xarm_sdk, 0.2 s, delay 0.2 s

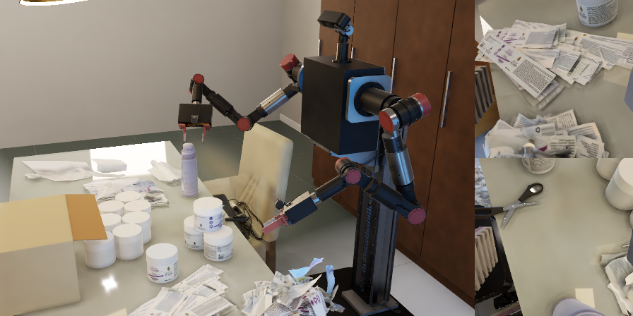R 462 -361 278, 27 64 -72, 93 -36 2, 70. L 432 352 218, 82 -20 -53, -41 -86 -30, 69. Camera 985 1617 941, -32 -88 -34, -94 34 0
right.set_servo_cartesian([462.3, -361.0, 278.3, 178.0, -43.9, 70.0])
right.set_gripper_position(850)
left.set_servo_cartesian([431.5, 352.1, 218.2, -150.6, -52.4, -49.3])
left.set_gripper_position(841)

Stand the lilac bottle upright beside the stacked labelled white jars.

right.set_servo_cartesian([447.3, -464.9, 266.2, 178.7, -49.3, 67.9])
left.set_servo_cartesian([413.0, 401.3, 229.1, -175.1, -55.0, -14.9])
left.set_gripper_position(845)
